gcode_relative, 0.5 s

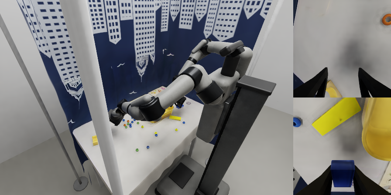R 268 -95 95, -7 -19 -98, 99 -12 -4, 29. L 491 374 88, 45 0 -89, -82 -39 -42, 45. Camera -187 735 772, 59 -60 -55, -72 -70 0

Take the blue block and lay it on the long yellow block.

T1 G91 G1 X-27.1 Y29.1 Z-12.0 A-2.2 B-1.4 C13.8 S18.3
T2 G91 G1 X-3.2 Y64.6 Z-7.8 A-12.1 B2.5 C16.2 S45.8
